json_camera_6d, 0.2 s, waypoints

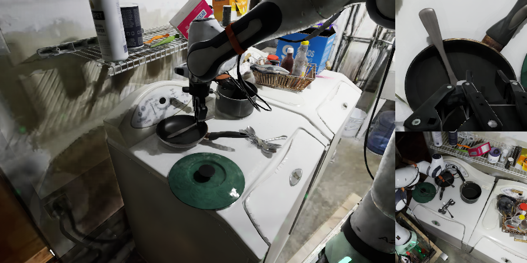R 4 -42 851, -3 80 60, 23 59 -77, 36. Camera 548, 2 -81 -58
{"arm": {"position": [0.004, -0.042, 0.851], "rotation": [0.973, -0.115, 0.198, 0.228, 0.591, -0.774], "gripper": 0.036}}

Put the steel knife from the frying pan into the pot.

{"arm": {"position": [-0.006, -0.056, 0.872], "rotation": [0.923, -0.213, 0.320, 0.385, 0.540, -0.749], "gripper": 0.036}}
